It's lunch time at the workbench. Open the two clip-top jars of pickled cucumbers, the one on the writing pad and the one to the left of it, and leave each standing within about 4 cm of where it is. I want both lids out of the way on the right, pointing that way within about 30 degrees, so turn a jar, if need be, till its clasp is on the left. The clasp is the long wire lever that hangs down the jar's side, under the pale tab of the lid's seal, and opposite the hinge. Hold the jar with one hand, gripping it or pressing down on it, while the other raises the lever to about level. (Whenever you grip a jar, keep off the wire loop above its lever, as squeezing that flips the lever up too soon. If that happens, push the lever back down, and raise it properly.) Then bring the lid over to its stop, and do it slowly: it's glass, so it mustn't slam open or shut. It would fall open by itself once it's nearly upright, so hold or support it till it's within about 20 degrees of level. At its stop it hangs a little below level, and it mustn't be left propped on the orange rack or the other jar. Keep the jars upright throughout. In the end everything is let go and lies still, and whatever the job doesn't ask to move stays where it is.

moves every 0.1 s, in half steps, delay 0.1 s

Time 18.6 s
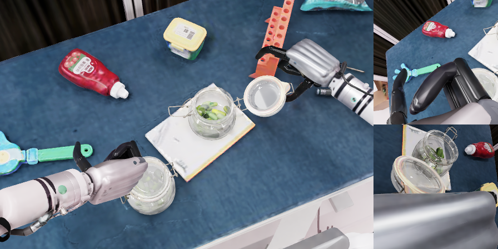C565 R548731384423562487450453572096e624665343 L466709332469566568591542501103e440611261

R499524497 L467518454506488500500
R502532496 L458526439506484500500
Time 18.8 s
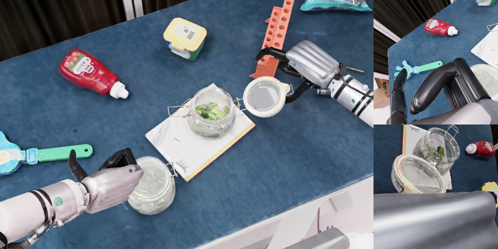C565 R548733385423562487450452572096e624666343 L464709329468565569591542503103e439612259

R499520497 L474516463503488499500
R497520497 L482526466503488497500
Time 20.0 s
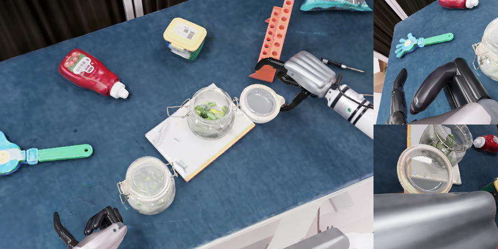C565 R550742384422562487450452572096e622675339 L454733310456558569589541522103e431635243

R508500501 L502538494
R506500500 L500530496
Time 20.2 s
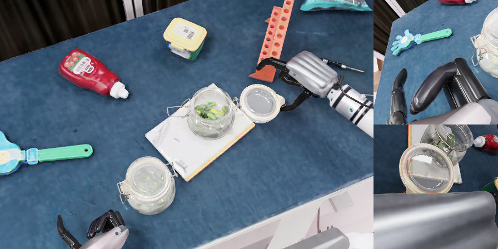C565 R550742385422562487450452572096e622675339 L454737309457558569589540522103e431640243

R507500499 L500526496
R504500500 L500516496
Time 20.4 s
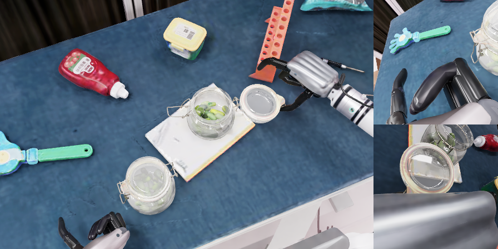C565 R551742385422562487450452572096e622675339 L454740309456558569589540522103e431642243

R506496500 L502506496
R511492500
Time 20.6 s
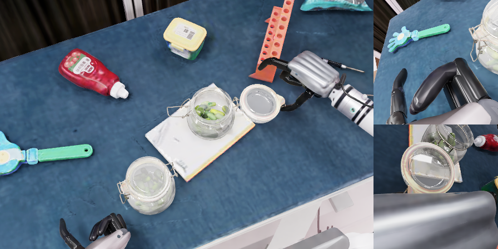C565 R551742385422562487450452572096e623674339 L455741309457558569589540522103e431644243

R513492499
R513492499 L497502497
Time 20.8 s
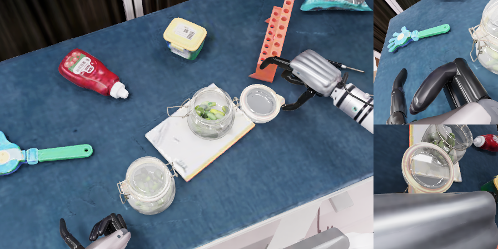C565 R552741385422562487450452572096e623674339 L455741309457558569589540522103e431644243

R513492499 L497502497
R509494499
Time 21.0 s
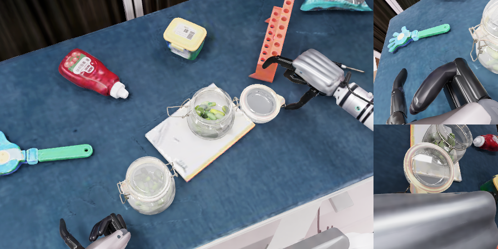C565 R554740385422562487450452572096e624673339 L455741309456558569589540522103e431644243

R504498500
hold
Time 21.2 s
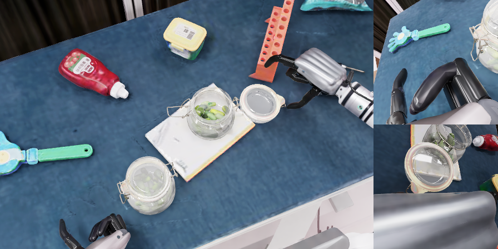C565 R554740385422562487450452572096e625672339 L455742309456558568589541522103e431644243

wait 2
R498456495
R496414490
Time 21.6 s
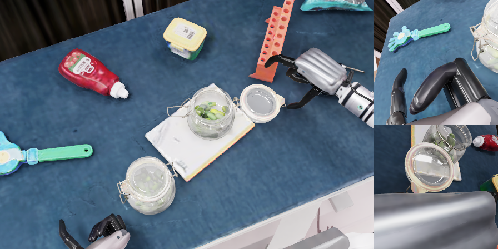C565 R554739384423562486449453572096e625670340 L454742309456558568589541522103e431644243

R477396482503494493500
R461404469502486484500
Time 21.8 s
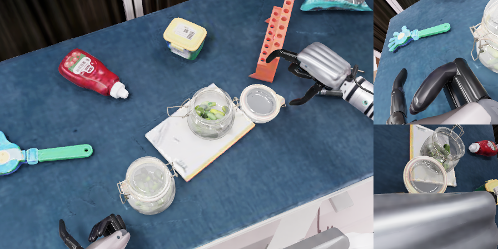C565 R554730383424563486448453572096e627661342 L454742309456558568589541522103e431644243

R442420452501482481500
R434434446502480479500
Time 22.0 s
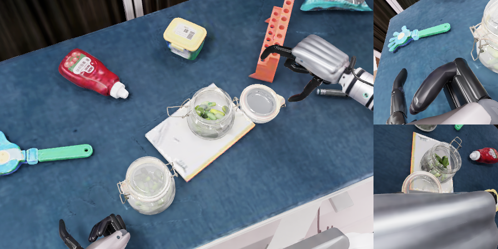C565 R549721379429569483441456568096e627650345 L454742309456558568589541522103e431644243

R432456445499482482500
R439470453501486487500
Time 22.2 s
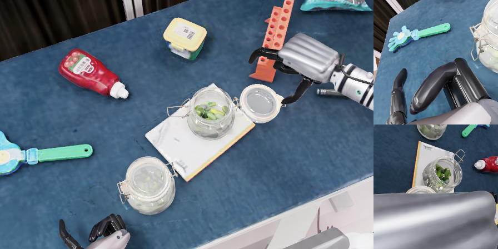C565 R543715373436574479434460564096e625642347 L454742309456558568589541522103e431644243

R443478455500488489500
R443482455501488487500
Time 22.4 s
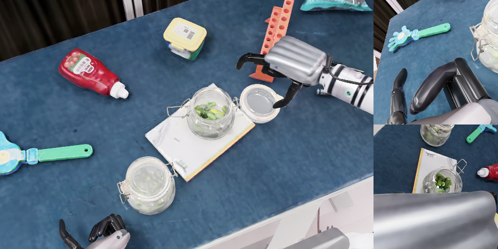C565 R537713369441577477429463560096e621637349 L454742309456558568589541522103e431644243

R439486453501488487500
R440488451498488488500
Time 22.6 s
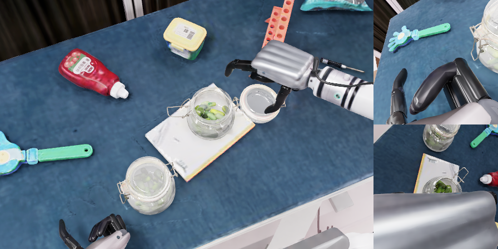C565 R531711365446580476425467557096e617635350 L454742309456558568589541522103e431644243

R439492448498488488500
R438496450500488489500
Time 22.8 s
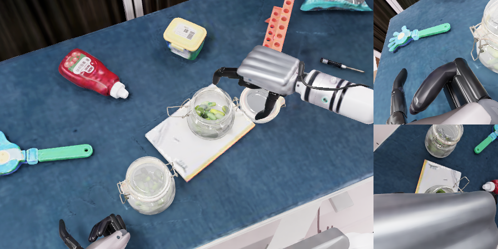C565 R527711361449582474422469555096e613633351 L454742309456558568589541522103e431644243

R437500448498488488500
R439502448498488488500
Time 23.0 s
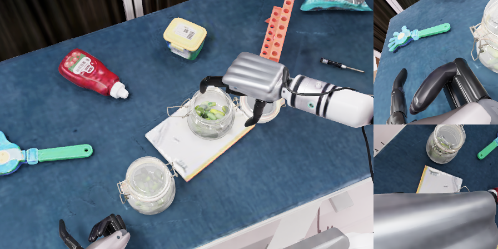C565 R520710356455585472418474551096e605631351 L454742309456558568589541522103e431644243

R437504448500488489500
R439506448500488489500
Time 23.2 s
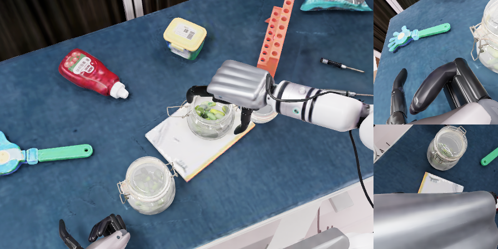C565 R516711352459586471416476549096e600630352 L454742309456559568589541522103e431644243

R439508448500488489500
R438512452501486487500
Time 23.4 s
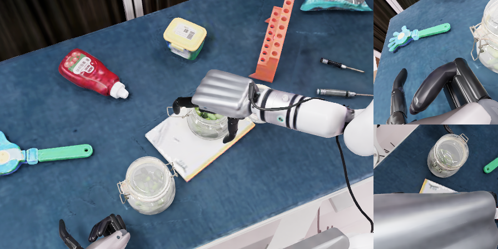C565 R508712347465588470413481545096e590628351 L454742309456559568589541522103e431644243

R440514451501486487500
R439516453502486486500
